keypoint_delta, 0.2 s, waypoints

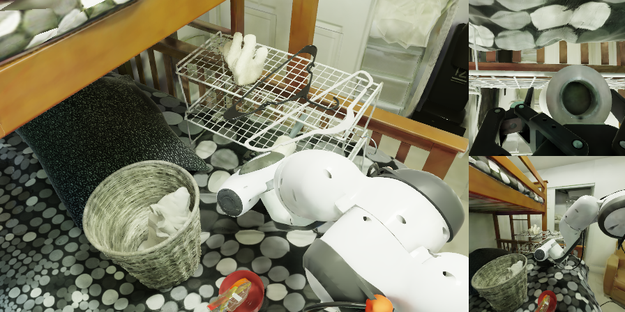R 123 819 830, 39 41 82, -90 0 43, 89. Camera 1000, 0 70 71, 100 0 0

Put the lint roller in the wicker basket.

R502501498459498520537499481
